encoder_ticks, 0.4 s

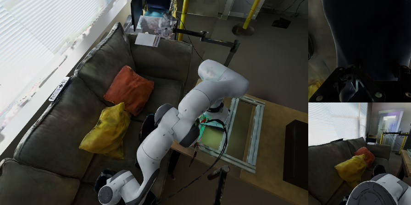R joints 72 86 -8 -52 8 133 66, 271 649 284, 0 -9 -100, 1 100 -9, 59. Camera 49 629 1448, 26 -49 -83, -89 -45 -1
2869,3021,1960,1458,2143,3559,2804,59

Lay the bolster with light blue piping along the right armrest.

2869,3020,1962,1450,2142,3569,2805,1
